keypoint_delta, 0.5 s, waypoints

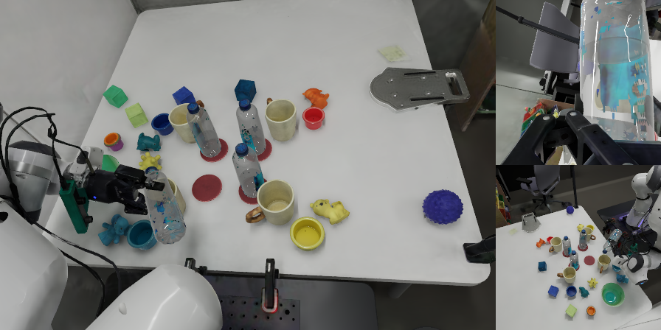R -309 646 358, 96 19 -18, -23 94 -25, 63. Camera 856, -14 83 54, 99 17 0

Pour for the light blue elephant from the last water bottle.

R488513498490531487509455501
